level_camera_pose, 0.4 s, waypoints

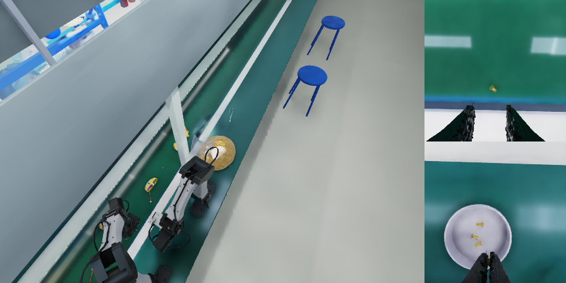R -223 1100 197, -32 93 16, 45 0 89, 5. L -395 1110 193, 0 100 -1, 44 1 90, 27. Camera 1147, 0 84 54, 100 0 0
R444775299468593516545500589005 L401777298500600499544501590027

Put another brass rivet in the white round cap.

R443775298466592518545499589000 L401777298500600499544501590028
